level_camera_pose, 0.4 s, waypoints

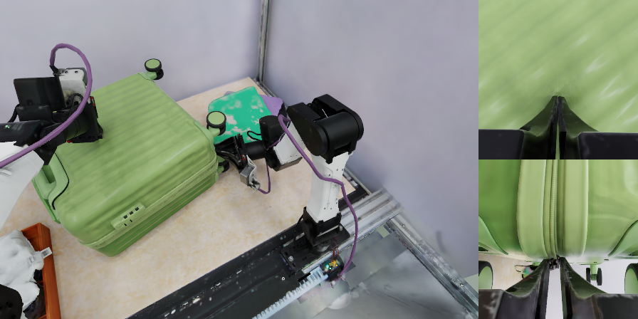R -75 630 507, -97 8 -21, -9 -100 2, 12. L -362 483 460, -7 57 82, 100 1 8, 0. Camera 753, 0 80 60, 100 0 0
R481657377403508479491400502012 L410621365493557582600501508000

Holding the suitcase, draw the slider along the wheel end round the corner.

R485656371403506476495400498005 L411625363494563578600501507000
